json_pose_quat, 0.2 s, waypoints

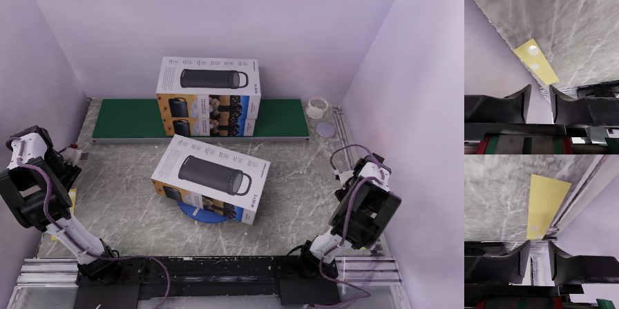R 144 -500 57, -11 -18 -98, 25 -96 15, 43. L 235 499 84, -7 5 -100, -37 -93 -2, 43. Camera -184 -18 956, 55 -6 -83, -4 -100 5
{"right": {"position": [0.144, -0.500, 0.057], "rotation": [0.084, 0.987, 0.122, -0.067], "gripper": 0.043}, "left": {"position": [0.235, 0.499, 0.084], "rotation": [0.020, -0.982, 0.185, 0.040], "gripper": 0.043}}

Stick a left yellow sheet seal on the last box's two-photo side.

{"right": {"position": [0.144, -0.499, 0.057], "rotation": [0.082, 0.987, 0.120, -0.066]}, "left": {"position": [0.241, 0.525, 0.054], "rotation": [0.070, -0.973, 0.202, 0.081]}}
